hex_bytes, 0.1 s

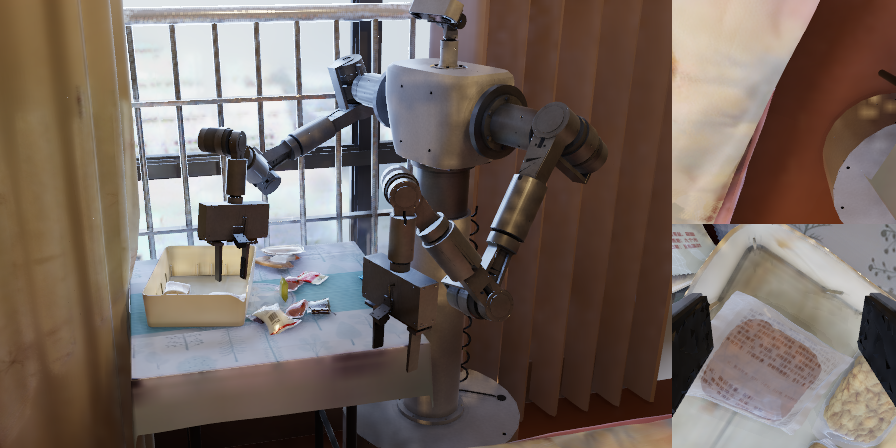R -251 736 1663, -8 98 -17, -82 -16 -55, 58. L 112 724 1272, -3 100 0, -57 -2 82, 94. Camera 860, 0 34 94, 100 0 0

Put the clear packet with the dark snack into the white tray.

97468983485B81B546673800800800800800800008
